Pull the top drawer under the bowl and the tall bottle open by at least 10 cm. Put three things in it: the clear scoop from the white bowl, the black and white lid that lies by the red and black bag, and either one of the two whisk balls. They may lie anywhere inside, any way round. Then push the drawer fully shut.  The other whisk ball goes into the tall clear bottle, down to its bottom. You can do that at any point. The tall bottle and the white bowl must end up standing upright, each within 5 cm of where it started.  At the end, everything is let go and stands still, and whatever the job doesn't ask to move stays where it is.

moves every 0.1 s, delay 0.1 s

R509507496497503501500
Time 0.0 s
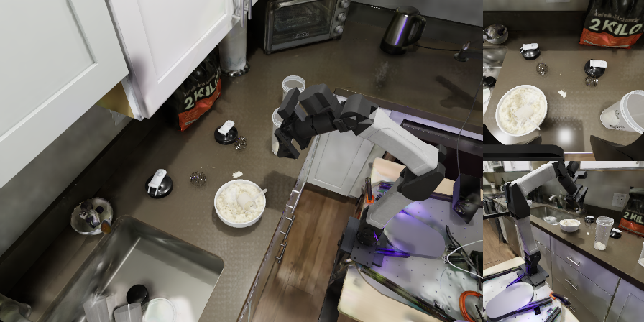C552 R532676403434568533543497590072

R518514492493507502500
R530530488487513504494
R536543487481519505494
R539554485476523505490
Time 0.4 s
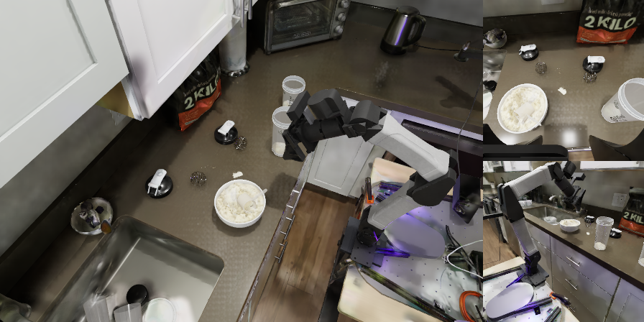C552 R538679401433566535549504587066

R539560484472525506500
R540564483469528508488
R542567481467529509500
R538574483465531508487
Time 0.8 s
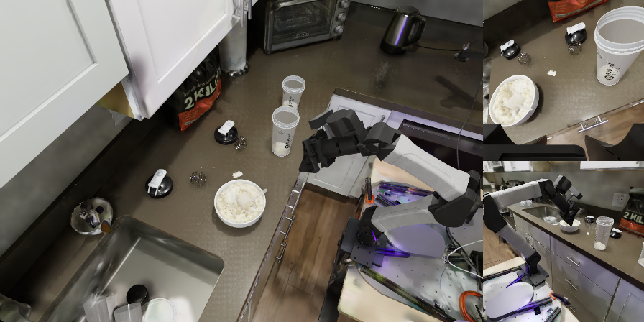C552 R553697398438569537570527566052

R533579486463531507500
R522587493461532506490
R514592497459533505500
R503589501461532505492
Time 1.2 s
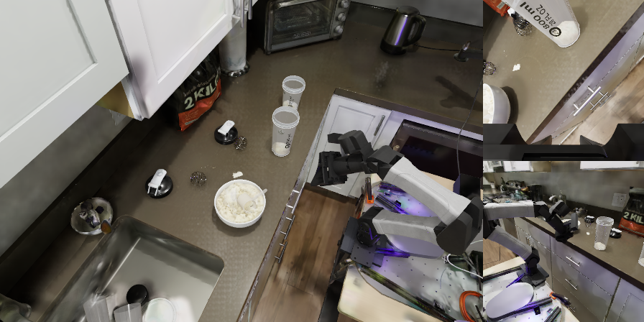C552 R565722398445576535583549525038

R497586503463531505500
R493572505469527506495
R494561504474524506500
R495540503482518507500
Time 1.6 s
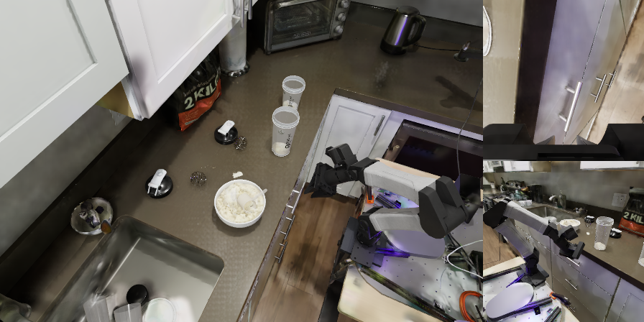C552 R562746404448581529581557485031

R497526501487513506500
R500517495490508503500
R503513491491504501500
R505513488492503499500
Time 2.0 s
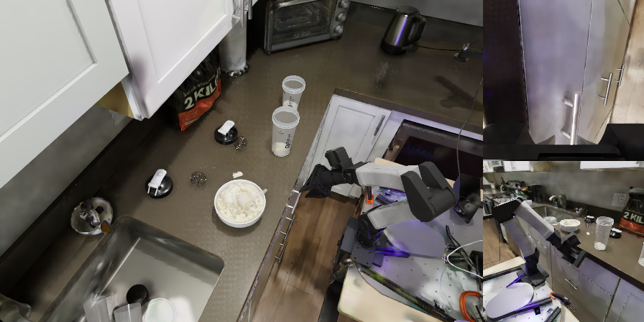C552 R560752408446579530574561471031

R505513488493502499500
R505514488493501498500
R506514488494501498500
R505511490495501499500
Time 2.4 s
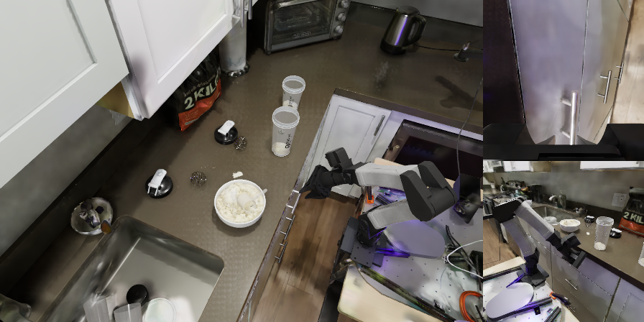C552 R560753407446580528573560468031

R503506494497500499500
R501502498
hold
hold
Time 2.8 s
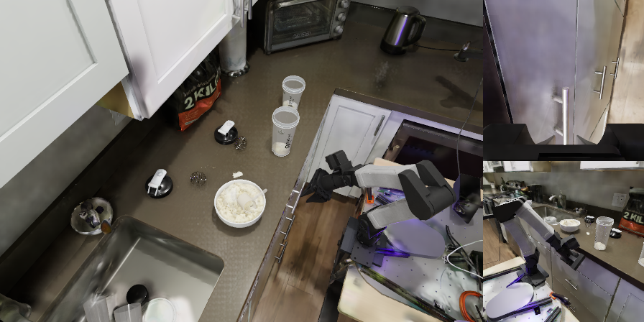C552 R561755405447581525574559466031

hold
R498511501498500499500
R495523501496501498500
R491528503496501498495
R490528503497501498495
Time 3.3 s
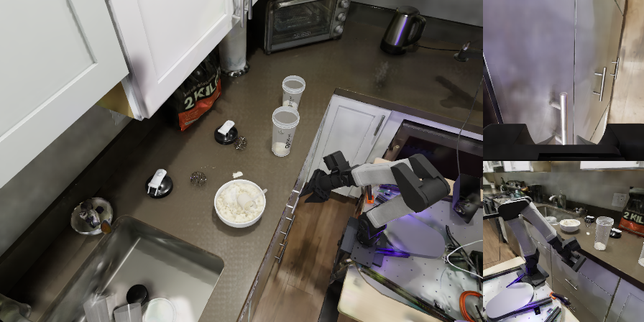C552 R560759407448582524574558464029

R488519505501500499500
R487511508504500500500
R492506506503500500475
R497504503502500499475
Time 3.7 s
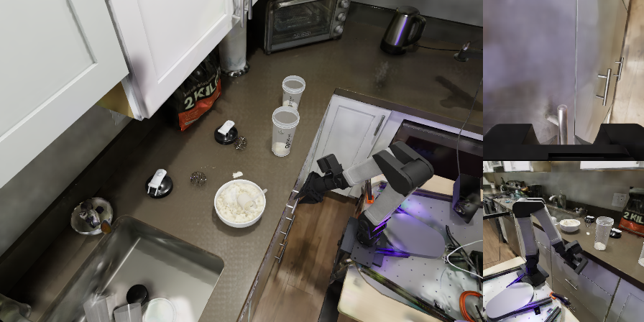C552 R556764409446581524573559465018

R499503501501500498488
R500504501501501497491
R500504501501501497491
R501504501501501497491
R500503500
R500503500
R500503500
R500503500
R500503500
R500503500
R500503500
R500503500
R500503500
R500503500
R500503500
R500503500
R500503500
R504503499500500497491
R508503497500500496491
R518504492499500494491
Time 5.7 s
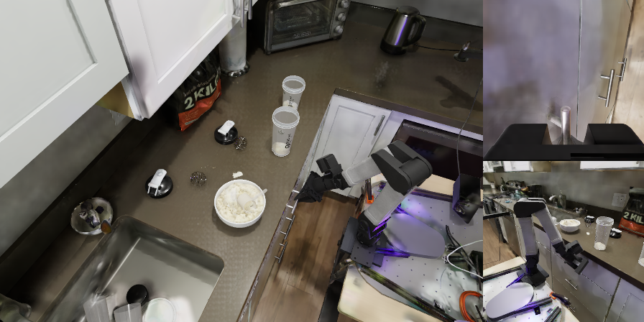C552 R555764409445580525572560465010

R527503487498500491491
R538504482497500489491
R544504480496501488491
R544505479496500489491
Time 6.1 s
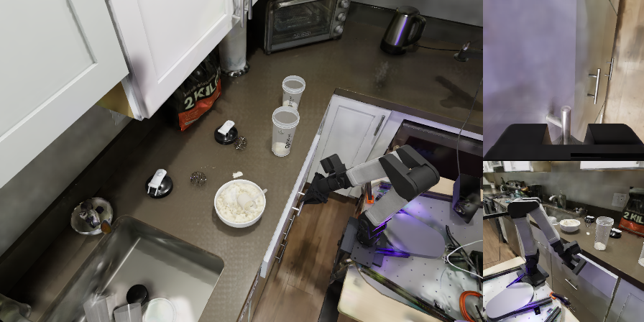C552 R562764406452585522577553464009

R544505480497500489491
R545505479497499489491
R544505480497499488491
R534505484498499490491
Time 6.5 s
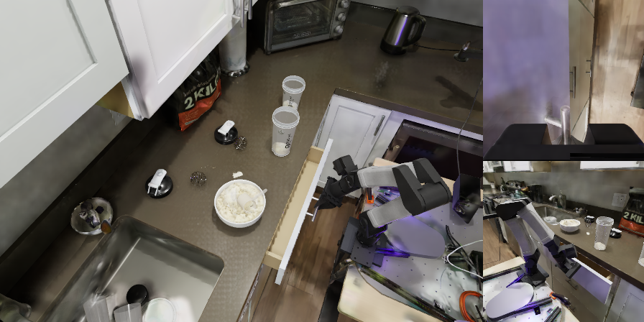C552 R575764400461590518581543460010

R528505486499498491491
R526506487498499492491
R526505487498499492491
R525505488498499492491
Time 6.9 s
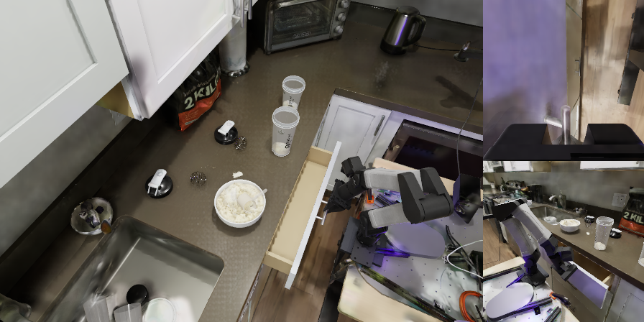C552 R583764397466593515584538460010

R522505489499500493491
R519505490499500493491
R518506491499500493491
R517506491499500493491
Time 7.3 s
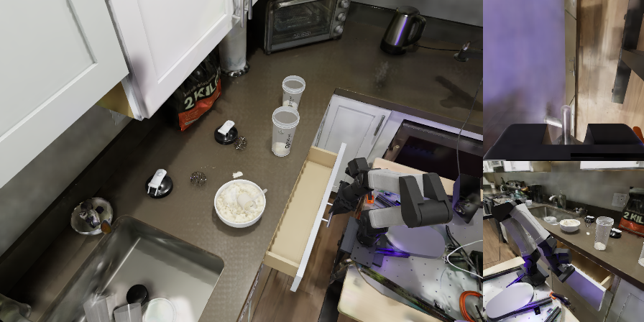C552 R587764395468594514585535460009

R518505491498500492491
R519506491498500492491
R517506492498500492491
R514506493499500493491
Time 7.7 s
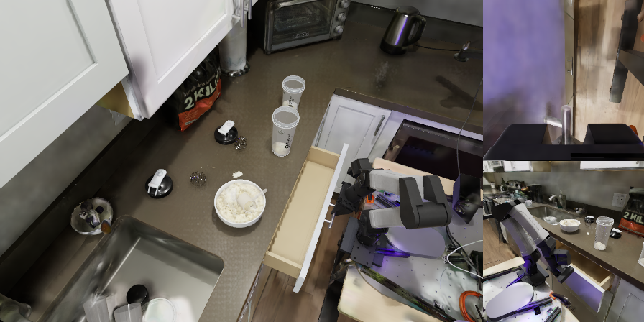C552 R589764394469594514585534460009

R512506494499501493491
R512506494499501493491
R512506494499501493491
R512506494499501493491
R511505494498501493491
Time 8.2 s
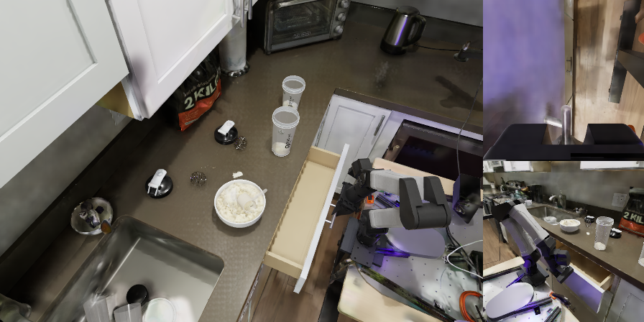C552 R590764393469594514585534460009

R510505495498501494491
R508505496498501495491
R507505496498500496491
R507505496498500496491
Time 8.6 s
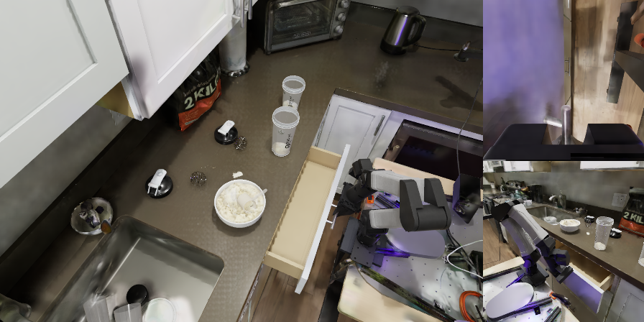C552 R590764393471595514586532460009

R507505496499500495491
R507505496499501495491
R507505496498501496491
R506505496498500496491
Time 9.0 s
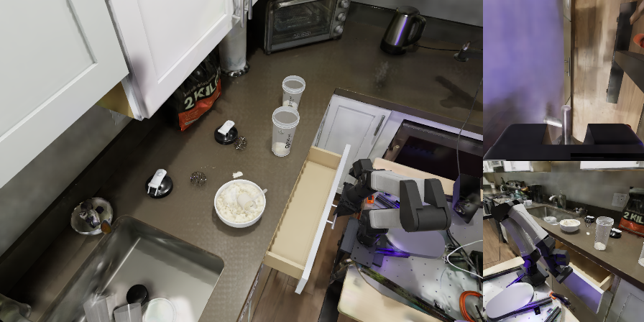C552 R591764393471595514586532460009

R506505497498500496491
R506505497499500496491
R506505497499500496491
R506505497499500496491
R506505497498500496491
R506505496498500496491
R506505497499500496491
R506505497499500496491
R506505496498500496491
R506505497498500496514
R506505497498500496511
R506505497499500496510
R500501500500500500495
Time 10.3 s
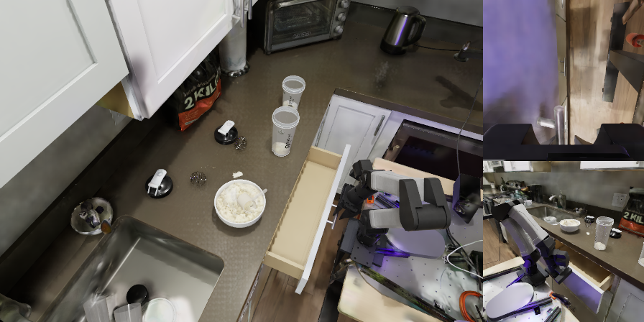C552 R592765392474596512587529459023

hold
hold
hold
hold
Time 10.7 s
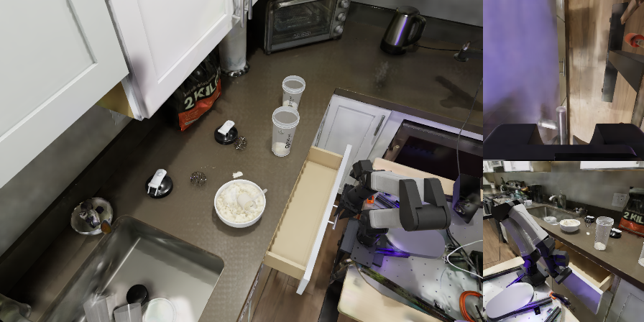C552 R593766392475596512587528459020

hold
R500489505504499500500
R502478510507498501500
R502459512511491501500
R501444516515483502500
R494431522521472504505
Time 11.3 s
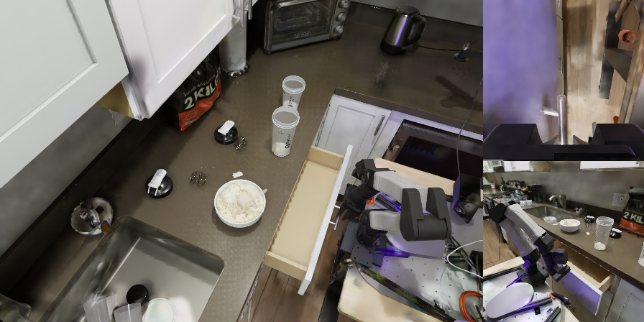C552 R595760388477597510589525461021

R487424526525465507505
R478421525526461507507
R470420521526459507500
R461419520526459506505
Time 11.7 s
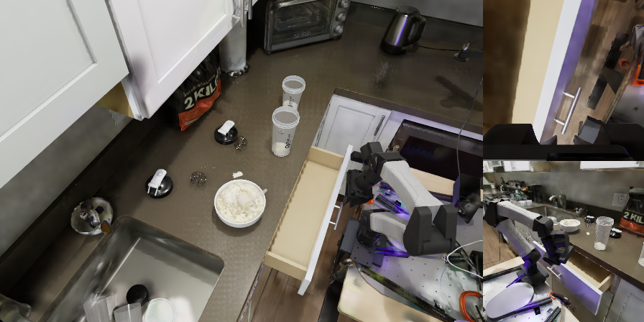C552 R595740392475595517596526495026

R456419518526460504500
R453421517525461502505
R453424514524462500500
R451433510522462499505
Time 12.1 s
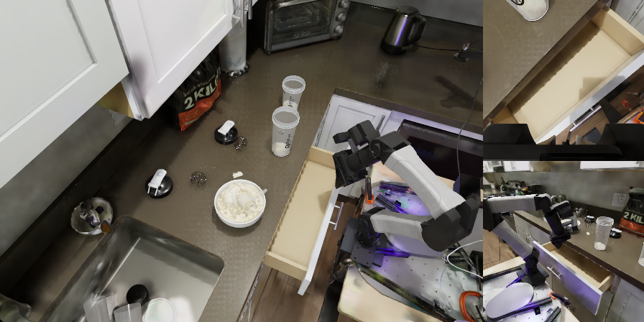C552 R582716396467591526587520544030

R450442506520460499500
R448456500516458500500
R445466496513456501500
R441480491508454501500
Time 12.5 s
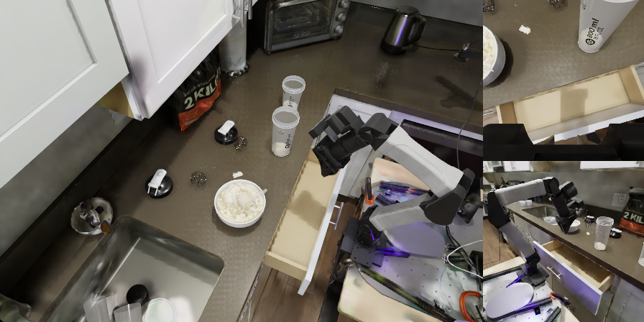C552 R567702399462589526561503579033

R438489488505452502500
R435497486501451503500
R431500483499450505500
R429500481497449507500
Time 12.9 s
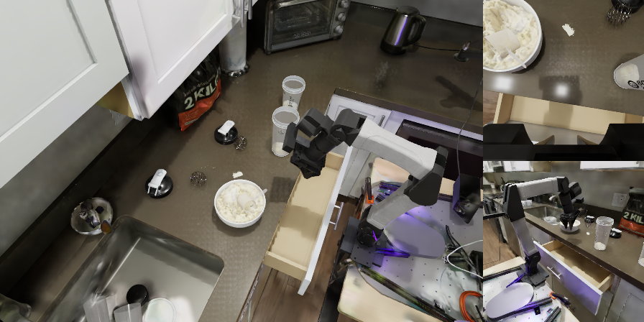C552 R551705398463592512520495598033

R427500479496449508500
R433497478496453509500
R441495476495457508500
R457489476495466509500
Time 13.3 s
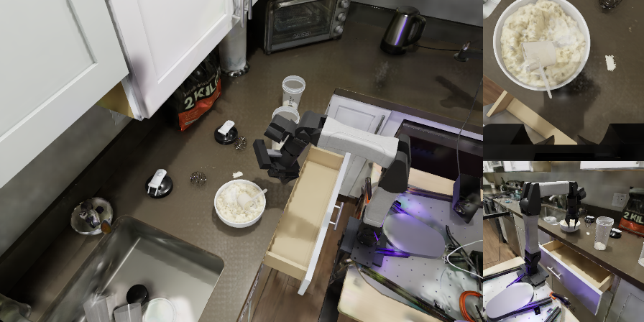C552 R533710396467594493474498597033

R465485478495474511500
R476483481495483511500
R480483483495489510500
R483484484495493509500
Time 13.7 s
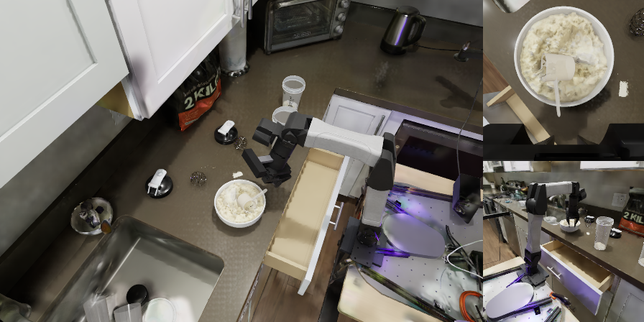C552 R527711394469594485454499589033

R483485484495495508500
R484486485494495508500
R484486485494496508500
R488489487495496507500
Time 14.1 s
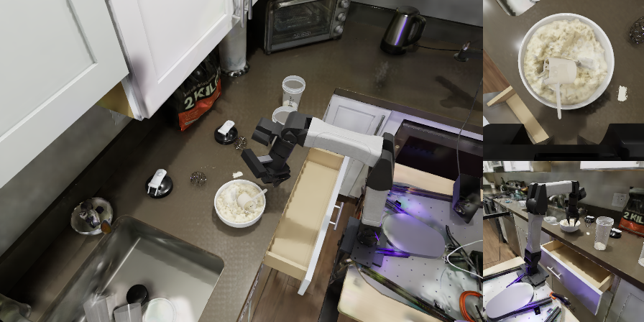C552 R526709393467593484451498587033

R492493489496497505500
R495496493497499503500
R496496498
R497497500
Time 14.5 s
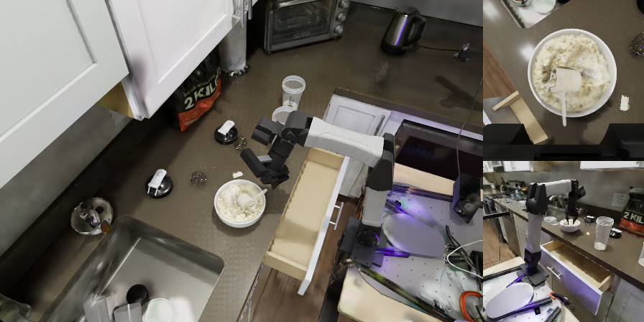C552 R524708390464591479449500586033

R499499501
hold
hold
hold
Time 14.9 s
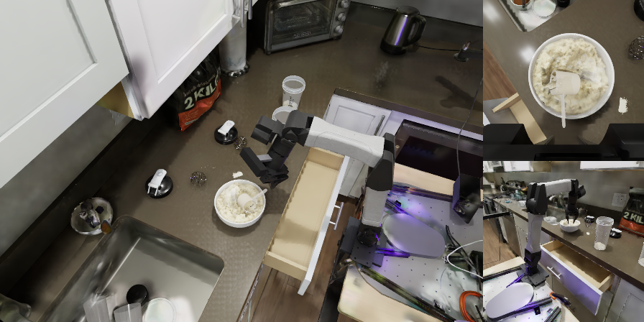C552 R523707390463590479449499586033

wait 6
R494508496500501499500
R487515491500501498500
R483523483499500496500
R482531478499499494500
R484531483499500495500
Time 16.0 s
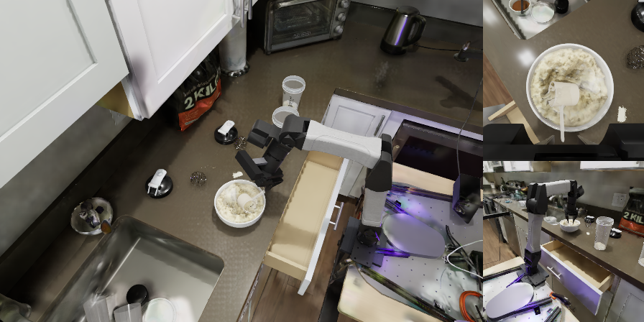C552 R517709387460589479449497586033

R487527489500500497500
R495518496500501497500
R500513498500501496500
R502511499500501496500
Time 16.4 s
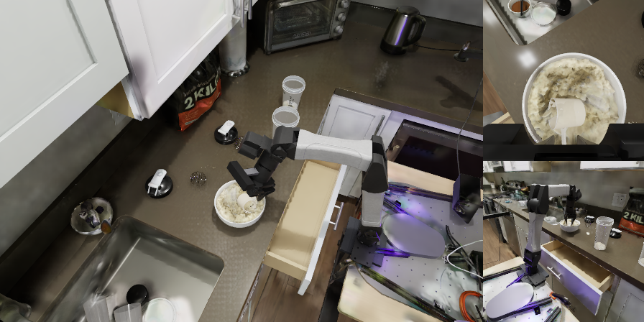C552 R513714383460589478448497585033

R502511499500500496500
R502511499500500496500
R502511499500500496500
R502509499500500497500
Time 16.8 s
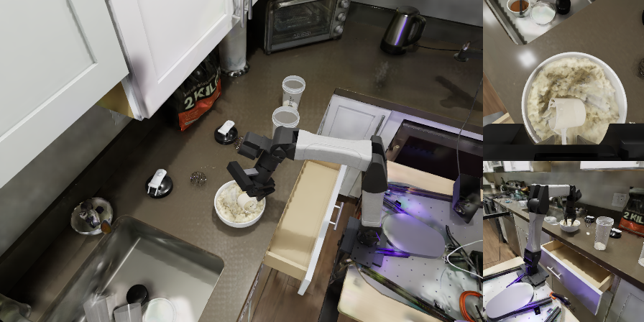C552 R513715383461590479449498586033

R501506500
hold
hold
hold
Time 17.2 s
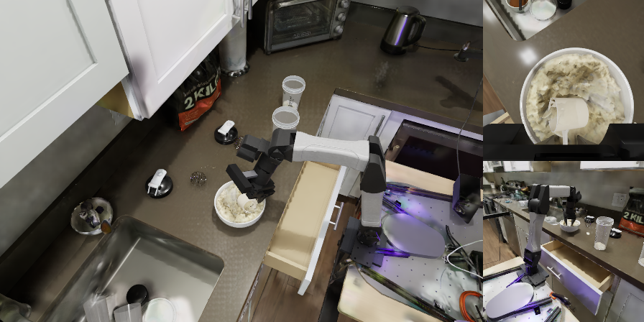C552 R513717383463590479449499586033

R500500500500500500466
R500500500500500500466
R500500500500499500480
hold
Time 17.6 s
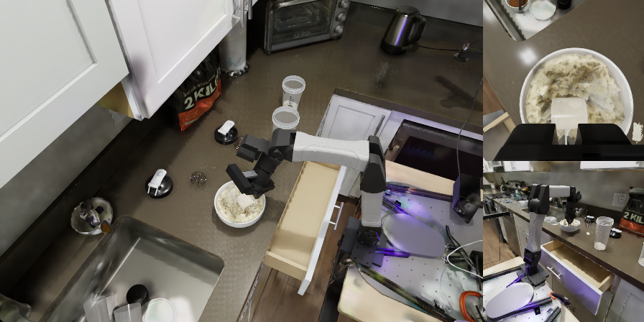C552 R513717383463590479449499586001

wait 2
R502486499501500504499
R504473499502500508499
R506460498503500512499
R507447498504500516499
R507450498504500515499
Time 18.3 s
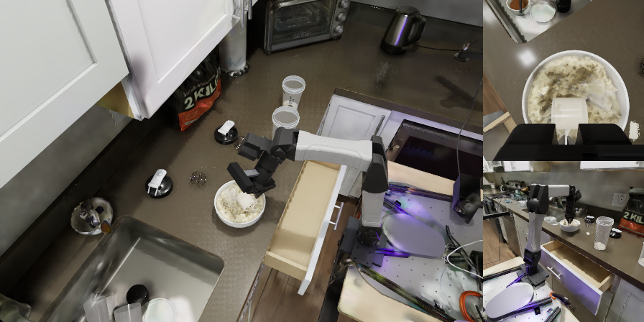C552 R513713383459589480449496586002

R505459499503500513499
R503473499502500508499
R501479500502500506499
R501481500502500506499
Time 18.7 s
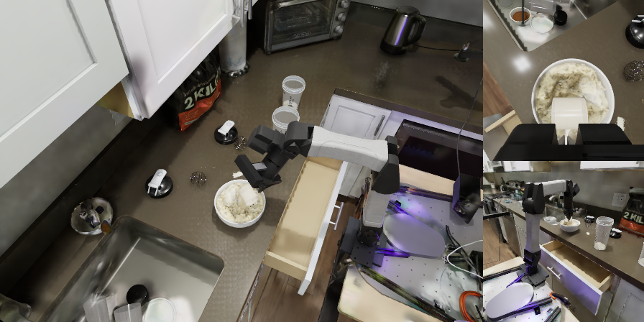C552 R515706382453586481449491586002

R501481500502500506499
R501481500502500506499
R501481500502500506499
R501482500501500506499
R500486500501500505499
R498491500
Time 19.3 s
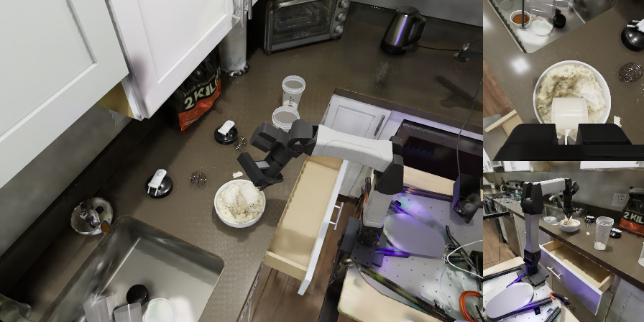C552 R516703382450585482450488586002

R498496500
R498499500
hold
hold
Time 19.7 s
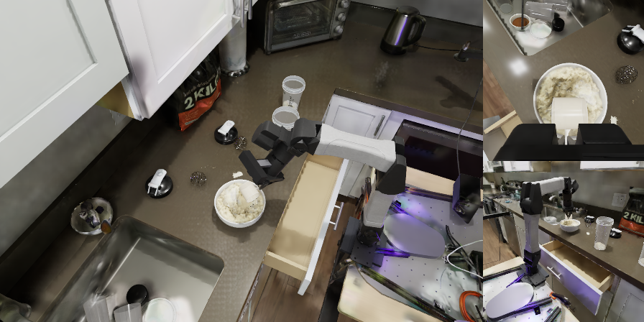C552 R515701382448584483450487585002

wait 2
R514498496499506500499
R528496491497512501499
R549499484495523500499
R561505479492532500499
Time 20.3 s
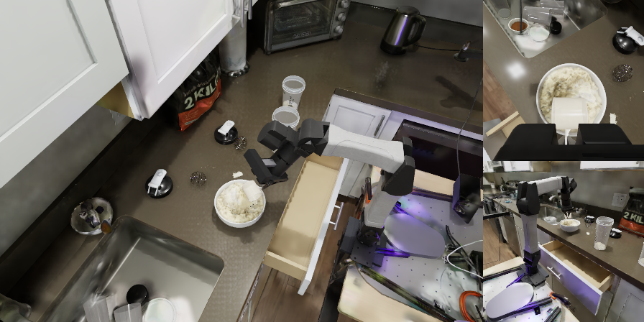C552 R519699381444581485455485588002

R569517476489541498499
R573526476487548496499
R564546480488548495499
R553562484490547495499
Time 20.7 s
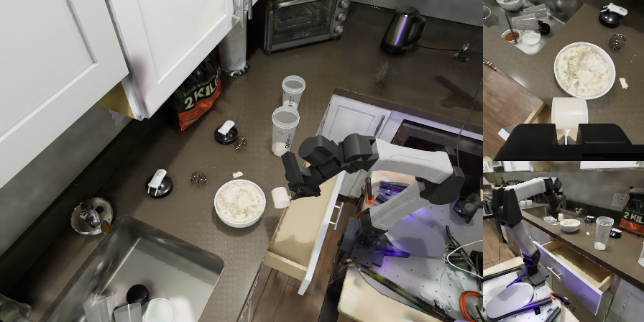C552 R541699370437578498487493599002

R535577493494540494499
R522583500497535495499
R512583506500530497499
R511583508502526498499
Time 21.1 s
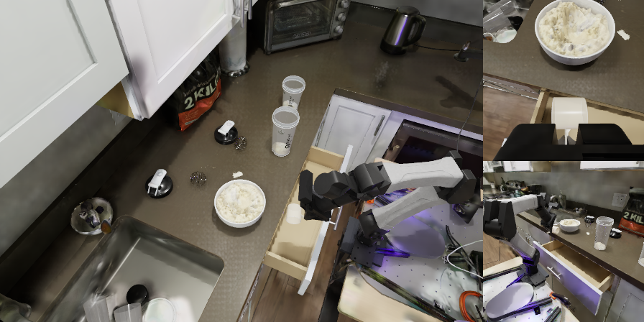C552 R551720365439578513521500598002

R508575508503521498499
R507569508503516497499
R504563510502511494499
R505563511502507491499
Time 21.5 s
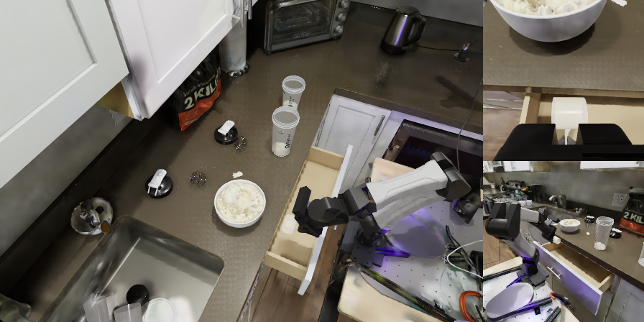C552 R548741365438575524538501593002

R505560512501504490499
R506558514501504490499
R510556513501502491499
R514555509501501490499
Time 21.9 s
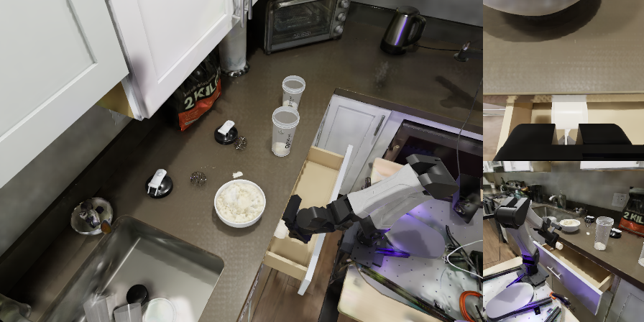C552 R543755367439574528543501590002

R514544506500500493499
R510533505499500496499
R511522504499499496535
R516520503500499493535
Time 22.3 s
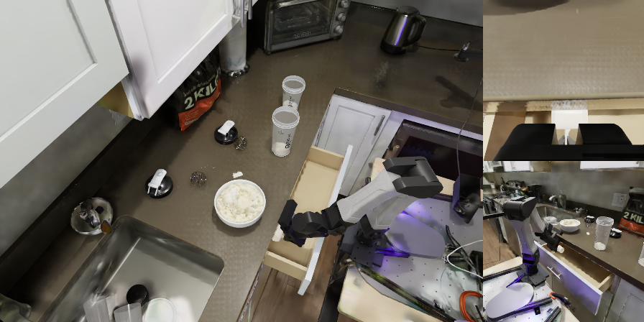C552 R540763369437572528543503590005

R520519503500499492527
R519518503500499492506
R519518503500499492500
R518517503500500492500
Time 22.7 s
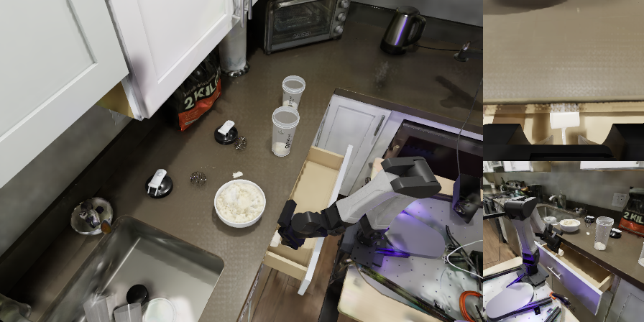C552 R540764369437573528543502590036

R515514502500500493500
R509508501500500496500
R506505501
R504503501
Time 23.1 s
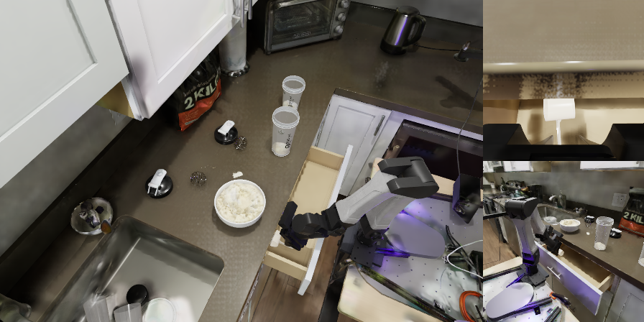C552 R543767369441576528543500590036

R502501500
hold
hold
hold
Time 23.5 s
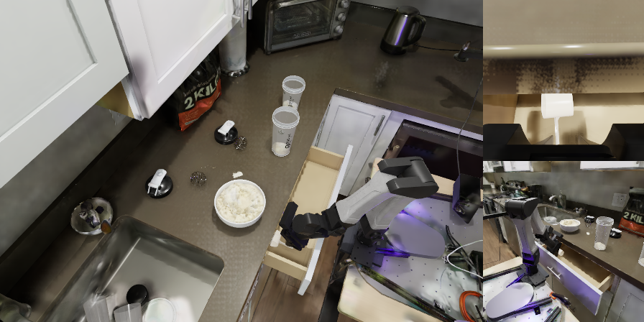C552 R544768369442577528543500590036

hold
R495483499499500505500
R490466498499500509500
R489447496499501511500
R490436494499501511500
R489430494499502510500
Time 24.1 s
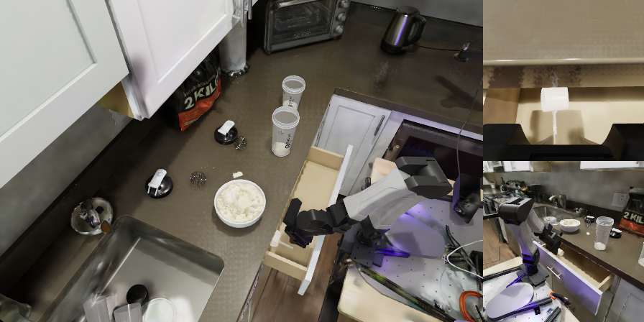C552 R548761370443577528543499590036

R487426493500503510500
R485420494500506510509
R484414495500509511509
R481408496501512512516
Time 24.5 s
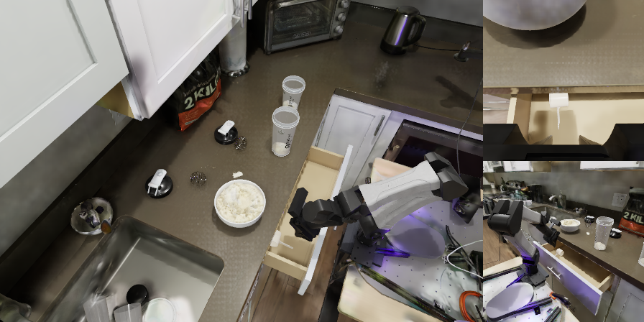C552 R549741368444578529544498590043

R481406496501513512510
R478410503502515511519
R476416511503516509512
R469430528505518508512
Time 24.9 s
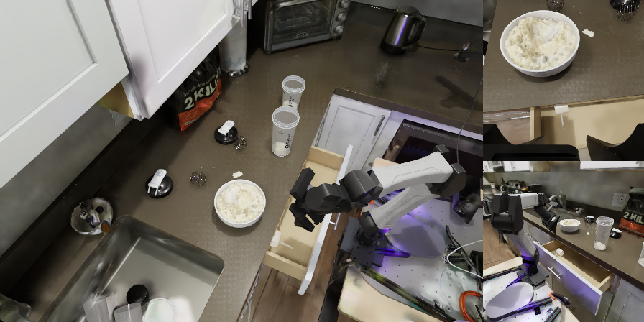C552 R546714367445575536553498585066

R463441542507519508500
R458460559508520507500
R457474567509519506500
R453482572510518506500
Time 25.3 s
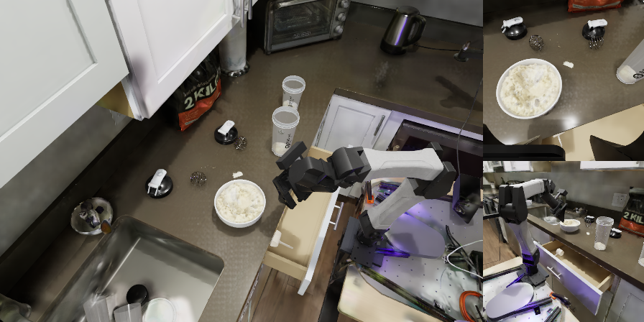C552 R534698380451571551570497572072

R451484572510517506500
R450484573511516506500
R451484574511516507500
R452484574511517507500
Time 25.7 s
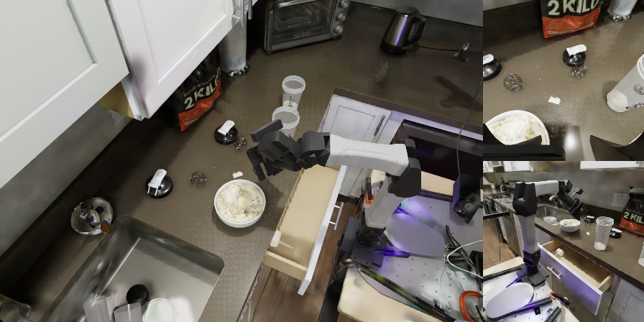C552 R517697404459564565583496556072

R452483574511518507500
R455483570510517508500
R459483566510516509500
R474496554502513507500
